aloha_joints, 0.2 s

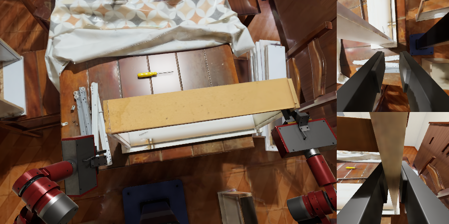R joints 76 -87 74 105 -40 -25 -143, 395 -439 298, 95 -1 -32, 1 -100 7, 13. L joints -87 -104 140 -117 7 102 50, 342 150 213, 20 -35 -91, -97 5 -24, 21. Camera 260 8 984, 24 -11 -96, -16 -98 7
[-1.513, -1.819, 2.446, -2.036, 0.122, 1.773, 0.865, 0.27, 1.325, -1.522, 1.297, 1.839, -0.703, -0.438, -2.487, 0.16]

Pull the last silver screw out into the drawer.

[-1.726, -1.885, 2.154, -2.012, -0.197, 1.910, 0.896, 0.27, 1.325, -1.522, 1.297, 1.839, -0.703, -0.438, -2.487, 0.00]
